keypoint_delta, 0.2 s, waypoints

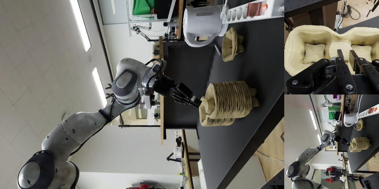R 628 135 -46, -14 85 51, 96 -1 29, 18. Camera 298, 99 -11 -13, 11 99 0

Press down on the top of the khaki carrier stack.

R488483528522518467488519456
